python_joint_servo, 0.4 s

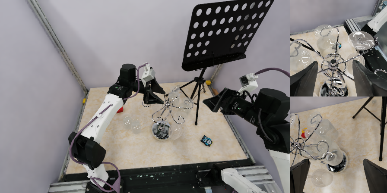R joints 4 51 82 -49 -14 21, 251 -245 402, 91 27 -32, 12 -90 -41, 86. L joints -27 104 107 -20 80 13, 308 -27 389, -30 -95 -5, -95 30 4, 57. Camera -60 75 845, 64 -3 -77, -7 -100 -2
right.servo_j([0.065, 0.897, 1.427, -0.858, -0.239, 0.368])
right.gripper.move(0.086)
left.servo_j([-0.464, 1.808, 1.865, -0.343, 1.402, 0.234])
left.gripper.move(0.057)

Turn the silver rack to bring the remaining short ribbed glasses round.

left.servo_j([-0.497, 1.889, 1.963, -0.334, 1.425, 0.231])
left.gripper.move(0.056)
